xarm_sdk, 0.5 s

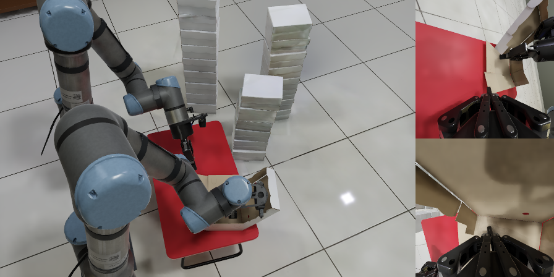R 427 -206 15, 11 36 -93, -27 -89 -37, 1. L 341 -54 41, 6 -72 -70, -20 -69 69, 0. Camera 189 -703 1088, 18 57 -80, 95 -31 0
right.set_servo_cartesian([427.4, -205.6, 15.1, -158.0, -0.3, -17.1])
right.set_gripper_position(7)
left.set_servo_cartesian([340.8, -54.4, 40.8, 135.1, -10.9, -5.7])
left.set_gripper_position(4)

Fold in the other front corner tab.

right.set_gripper_position(3)
left.set_servo_cartesian([334.6, -50.5, 37.7, 135.5, -10.9, -6.3])
left.set_gripper_position(1)
